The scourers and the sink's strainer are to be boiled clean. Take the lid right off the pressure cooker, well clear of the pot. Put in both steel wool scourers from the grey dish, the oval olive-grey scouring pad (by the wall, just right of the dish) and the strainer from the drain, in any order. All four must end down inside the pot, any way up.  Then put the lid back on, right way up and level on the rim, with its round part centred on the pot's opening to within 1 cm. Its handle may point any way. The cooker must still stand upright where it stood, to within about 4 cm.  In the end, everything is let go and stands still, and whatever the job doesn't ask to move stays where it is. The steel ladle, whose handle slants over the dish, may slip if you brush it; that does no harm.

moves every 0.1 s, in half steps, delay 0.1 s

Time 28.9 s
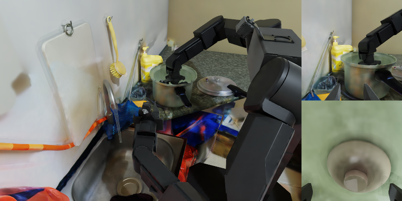C535 R539660502519598495446515583082e589570536 L502613410511475596599499488024e530620296

R489484491
R489484491
R489486491
R489486493
R492488494
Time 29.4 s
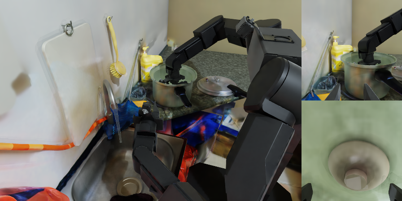C535 R539659502518598495445514582082e589570536 L502613410511475596599499488024e530620296

R497494497
hold
hold
hold
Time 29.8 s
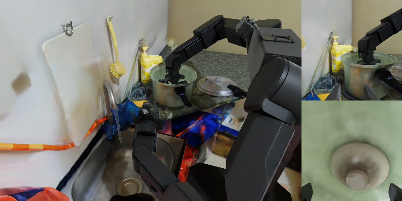C535 R538658501518598495445514582082e589570536 L502613410511475596599499488024e530620296

R507496496501504491495
R516494491501510483495
R518492484502514474492
R524492484503516470492
R524494484503514470492e458484488
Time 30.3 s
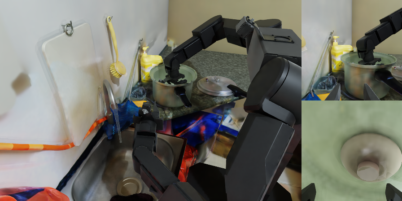C535 R542656499534594493457522587070e585569535 L502613410511475596599499488024e530620296

R527494485504516467492e456478487
R525494494508512474493
R524502490503508482500
R530504490501504489500e488484495
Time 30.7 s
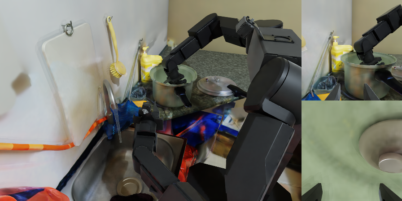C535 R546654496547588491469527591061e580567533 L502613410511475596599499488024e530620296

R528504489e491478497
R527498491
R522500489
R521504493
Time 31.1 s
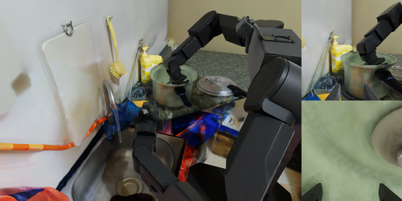C535 R550654493550586491470527592060e579565533 L502613410511475596599499488024e530620296

R520504498
R524504496
R528504495
R527504500
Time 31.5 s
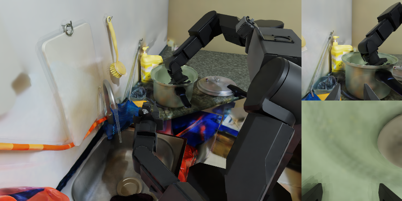C535 R551654491549586490470527591060e579565533 L502613410511475596599499488024e530620296

R526506502
R521506506
R519506507
R517506507
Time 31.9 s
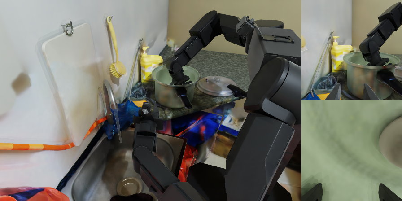C535 R553654490549586490470528591060e580564533 L502613410511475596599499488024e530620296

R517506507
R517506507
R517506507
R513506506
R508504506
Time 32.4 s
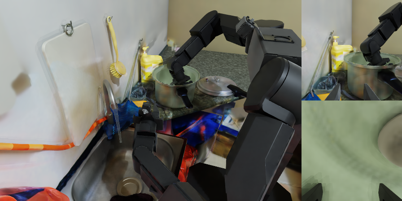C535 R554654491550586490470528591060e580564533 L502613410511475596599499488024e530620296

R505502503
R505502503
R503502501
hold
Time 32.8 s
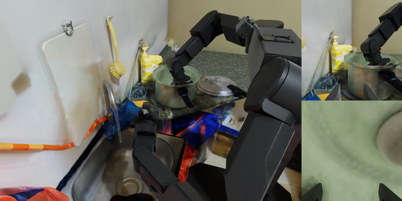C535 R554654491550586490470527591060e581564534 L502613410511475596599499488024e530620296

hold
R506502498
R511502496
R516502491
R519502488
R519502488
R515502489
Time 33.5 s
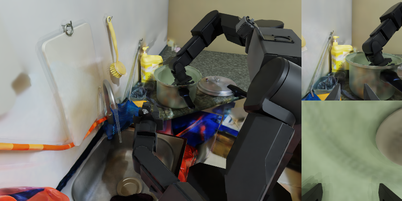C535 R557654490549586491471527592060e582564534 L502613410511475596599499488024e530620296

R506490498
R496478508
R487460517501494502500
R475448521504488507500
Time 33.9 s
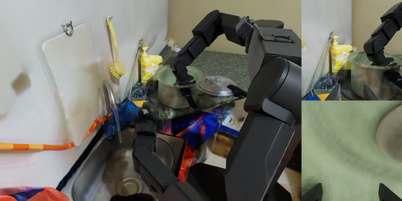C535 R559653491552585491470528591060e583563534 L502613410511475596599499488024e530620296

R468438517506480513500
R471438514509472514500
R471436509509468514500e496450495
R467438509509466516500e488440489
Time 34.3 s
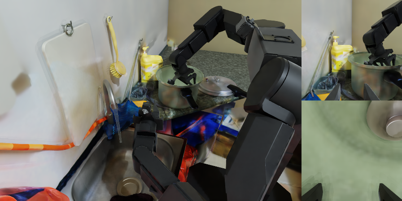C535 R556643495549587503455522587060e585558534 L502613410511475596599499488024e530620296

R457440510513462515495
R453442503513462513495
R439444499513460515492
R431444501513460515500
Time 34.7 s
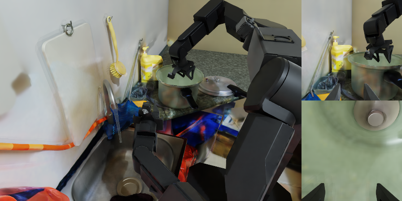C535 R549631498537590523432510572053e582546532 L502613410511475596599499488024e530620296

R429446502513460513500
R424446506515462514500
R416450506516468516500
R410454502513470515500
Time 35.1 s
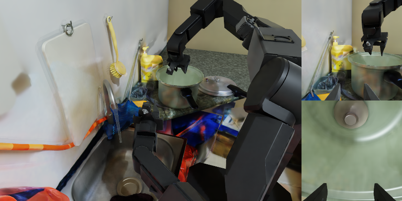C535 R540624498525590537416501554050e576539528 L502613410511475596599499488024e530620296

R426464499510478511500
R422466498508482512500
R410466493509478514500
R398462491509478516500
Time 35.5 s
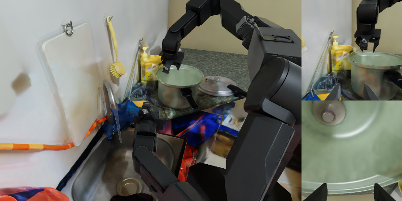C535 R528620499513587547407494536050e569535523 L502613410511475596599499488024e530620296

R400462488507478515500
R401462492509478514500
R398462491509478514500
R422470487506486511500
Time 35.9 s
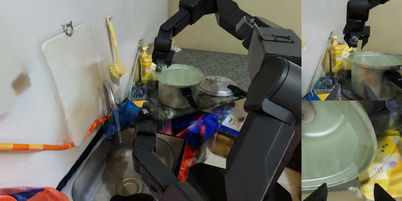C535 R513616498500585553403488519050e561533518 L502613410511475596599499488024e530620296

R425476488504488511500
R417480489504482511500
R413480486506482511500e459492463
R422506485502486508500
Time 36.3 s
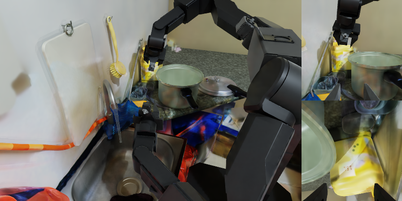C535 R501613498489583555402482507050e555532513 L502613410511475596599499488024e530620296

R431532489499488504500
R453560492496496501500
R470564493494502500500
R479556492494502500500e480554502
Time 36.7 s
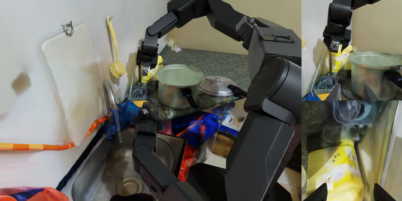C535 R494621498486583554402482503050e550536510 L502613410511475596599499488024e530620296

R479528492e487540504
R482524489
R482520495
R486524494
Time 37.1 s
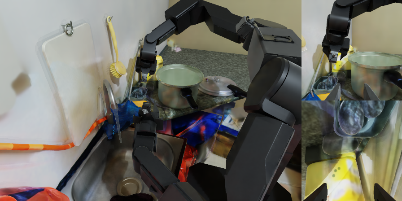C535 R493629498487584553402483503050e548544511 L502613410511475596599499488024e530620296

R487524494496500501500
R486516494
R484512495e497524503
R485512492e497524503
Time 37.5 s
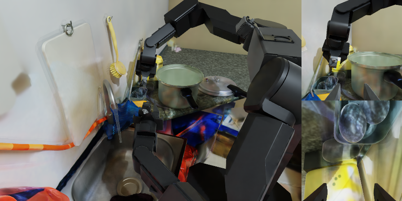C535 R492633499487584553402483503050e547547512 L502613410511475596599499488024e530620296

R486516490494502502500
R486512496
R484504497
R487502494
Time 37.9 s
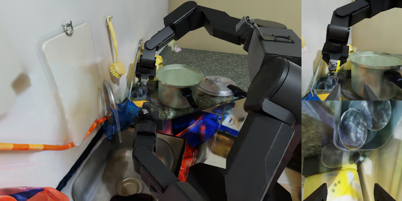C535 R492636498487584552401483503050e547550512 L502613410511475596599499488024e530620296

R487498492
R487496492
R487496492
R487496492
R491498497
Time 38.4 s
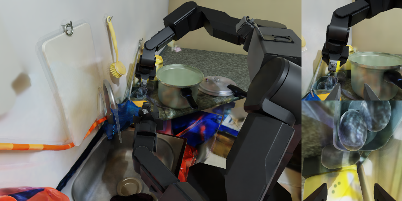C535 R492637498487584552402483503050e546550512 L502613410511475596599499488024e530620296

R492498496
R497500497
R496500495
R498500494
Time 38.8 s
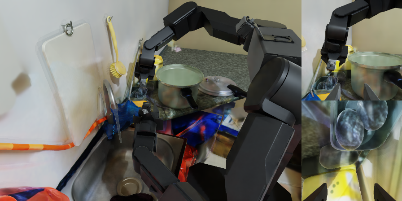C535 R491636499487585552402482504050e546551512 L502613410511475596599499488024e530620296

R496500495
hold
hold
hold
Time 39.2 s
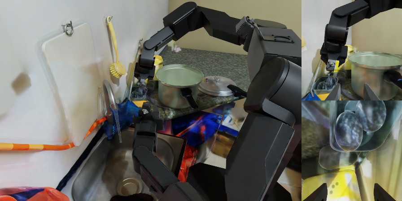C535 R491636498486585552402482504050e546551512 L502613410511475596599499488024e530620296

hold
R494516500501498502500
R489532499503496503500
R489552499
R489560499504498501500
R492556509
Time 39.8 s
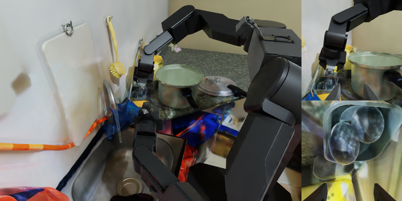C535 R488643497483584552402480501050e544555510 L502613410511475596599499488024e530620296

R499552511499502498500e499548503
R502542514e505544509
R502538512496504499500
R501520516
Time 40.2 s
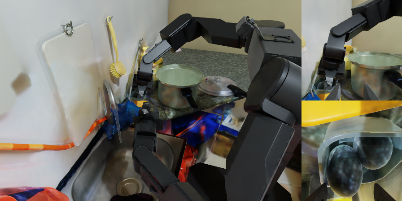C535 R487653497483584552402480501050e542564509 L502613410511475596599499488024e530620296

R499508517499502503500
R502504512499502503491
R506504511500502500491
R505500509500502500482
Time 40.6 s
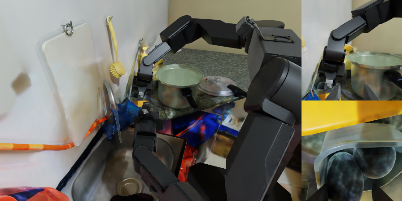C535 R487655498483584551402479500043e542565509 L502613410511475596599499488024e530620296

R503500510500502500482
R503498510500502500482
R503498510502502499485
R503498510502502499487
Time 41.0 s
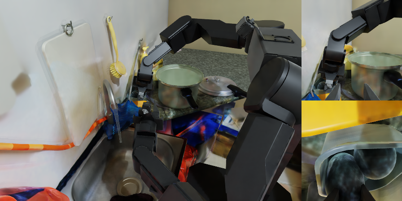C535 R487655498483584551402479500020e542565509 L502613410511475596599499488024e530620296

R503500510500502500487
R502500508500500500491
R502498508500500500491
R501498504500500500491
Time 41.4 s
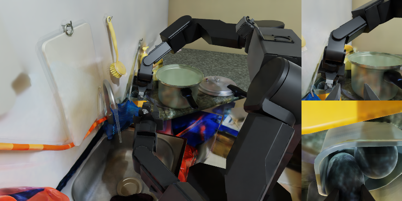C535 R487655499483584551402479501020e542565510 L502613410511475596599499488024e530620296

hold
R499488498502500499490
R501478496
R499466492502500499490
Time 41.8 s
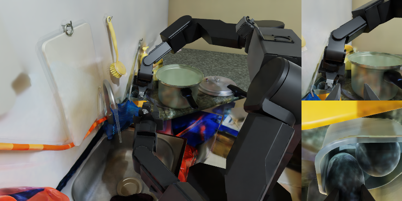C535 R487655500484584552402480501020e543565510 L502613410511475596599499488024e530620296

R500454485503498501490
R495438485
R498434482501496502490
R497424484
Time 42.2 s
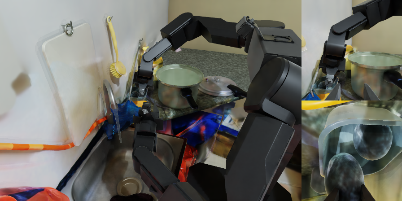C535 R488647499485582555402481501020e544560511 L502613410511475596599499488024e530620296

R497420484501498502490
R498410486
R500406487501496502490
R501398489e515416493
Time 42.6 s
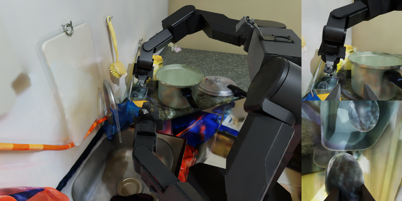C535 R489634498485582556402482501020e545552511 L502613410511475596599499488024e530620296

R500394487e517408488
R500386494504494505490
R502390487501492504490
R505434490e515444489
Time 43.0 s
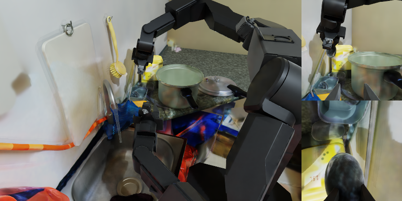C535 R488614497483582555402480500020e549538510 L502613410511475596599499488024e530620296

R501470496e507468489
R507498496
R505502488
R505502488
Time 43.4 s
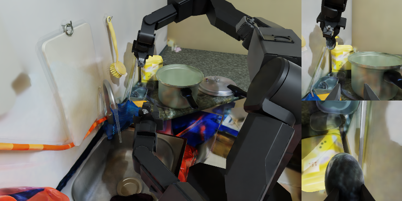C535 R488607497481581555403478500020e551532510 L502613410511475596599499488024e530620296

R505504490
R504502492
R502502493
R501500496
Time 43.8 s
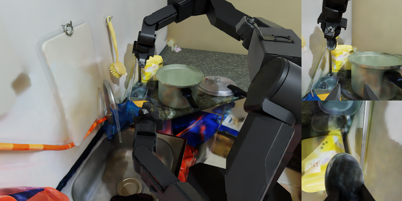C535 R489608497481581555402478499020e551532510 L502613410511475596599499488024e530620296

hold
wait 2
R525502505
R548504512497500499490
R571504523
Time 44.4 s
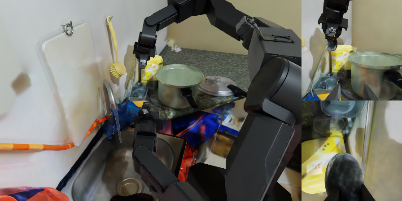C535 R491609495481582554402479497020e553532511 L502613410511475596599499488024e530620296

R577498536496504501490
R566498527e560488537
R565498525e559490533
R569496526500500500490
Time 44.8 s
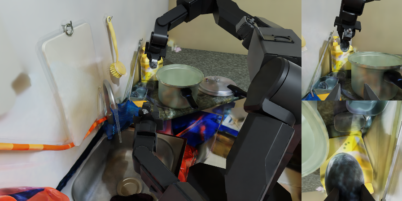C535 R506610499483584552402481499020e564532519 L502613410511475596599499488024e530620296

R577500530496502501490
R575502530
R572502529499500503490
R572502527496500501490
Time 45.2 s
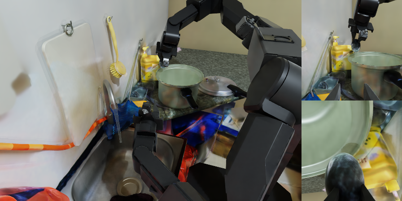C535 R520612504484585550402481500020e577533526 L502613410511475596599499488024e530620296

R569514526494502502490
R565526525492504502490
R550526518492504501490
R534542514489504497490e543546524
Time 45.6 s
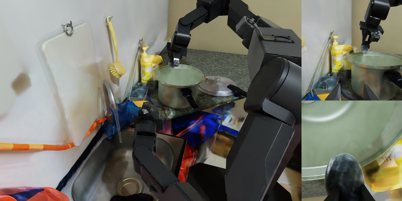C535 R532615508484587546402481502020e588538531 L502613410511475596599499488024e530620296

R525562511484502497490e530558522
R523562512484506497490
R511556520489510499490
R493562519492508502490
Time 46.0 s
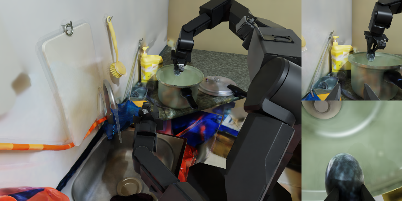C535 R536625507487592537401484503020e592545534 L502613410511475596599499488024e530620296

R501580516491508499490
R503580516493506498490e496558508
R499576517497506499490e494558506
R499566515497508499490
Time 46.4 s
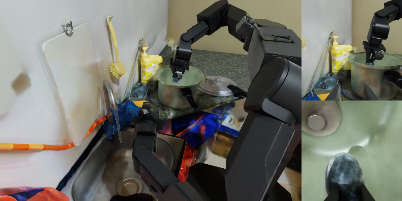C535 R536639507487594532401485505020e590552535 L502613410511475596599499488024e530620296

R498556520
R493554519
R497546511
R499532509
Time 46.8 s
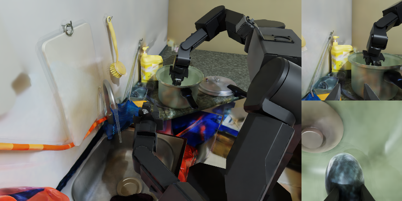C535 R537651508489595530401486508020e588559535 L502613410511475596599499488024e530620296

R494514513503500501531e503516501
R497508511503502501531e504514501
R495504510503502501523
R494500513
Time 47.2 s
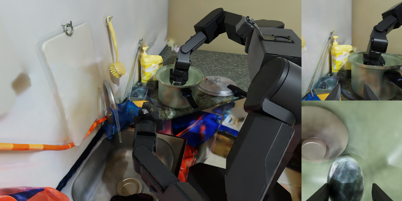C535 R537653508489595530401486507047e587561535 L502613410511475596599499488024e530620296

R494500513
R492498513
R495500512
R498472507
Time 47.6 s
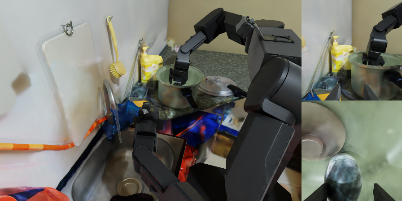C535 R536653509488594531401485508049e588560535 L502613410511475596599499488024e530620296

R501446502
R494410496494502502500
R491384499491502505500
R489376499485504505500
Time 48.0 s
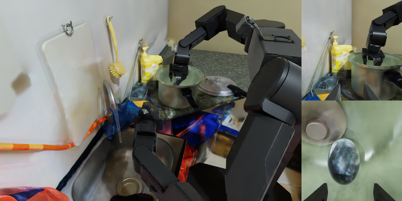C535 R537643509492595530401489508049e590557536 L502613410511475596599499488024e530620296

R490380495480504502500
R467398494482506504500
R446418494482508504500
R432450486488506502511
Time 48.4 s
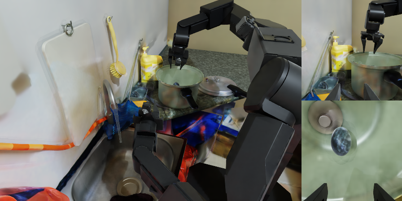C535 R534623507494598516401491512049e595548535 L502613410511475596599499488024e530620296

R419466476495502504511
R426478471496500501507
R426484473
R424486472496502501500
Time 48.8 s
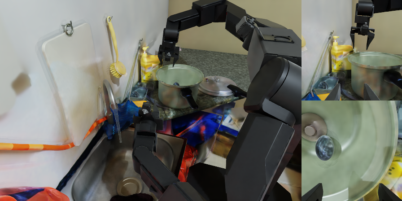C535 R521618503494599513401492514060e584544532 L502613410511475596599499488024e530620296

R423490468
R445492480
R447496479
R441500475496502499500
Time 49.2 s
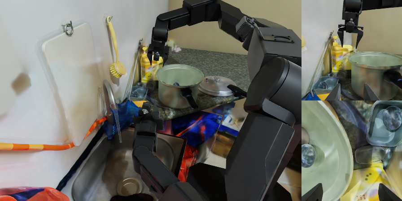C535 R509616499493599512401491514060e572542527 L502613410511475596599499488024e530620296

R428502464493500498500
R454502475
R457514482
R449528479
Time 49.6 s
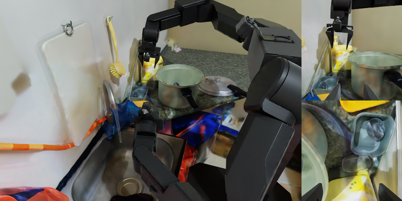C535 R497617494493599509402492515060e561543521 L502613410511475596599499488024e530620296

R457526478
R474538483
R482554497499498503500
R490574501498498501500
